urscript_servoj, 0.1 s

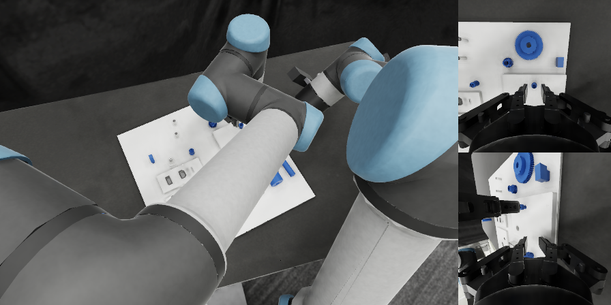R joints -210 -63 108 -99 -56 -53, 509 -231 44, -14 73 -67, 13 -66 -74, 26. L joints -227 -54 84 -120 -90 -58, 566 -165 67, 0 0 -100, 18 -98 0, 27. Camera 161 -8 774, 41 -13 -90, -28 -96 0
servoj([-3.6688, -1.1018, 1.8865, -1.7262, -0.9715, -0.9202]) # right
rq_move(177) # right
servoj([-3.9672, -0.9448, 1.4706, -2.0993, -1.5655, -1.0105]) # left
rq_move(174) # left

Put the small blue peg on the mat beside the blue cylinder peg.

rq_move(176) # right
servoj([-3.9671, -0.9170, 1.4874, -2.1430, -1.5659, -1.0103]) # left
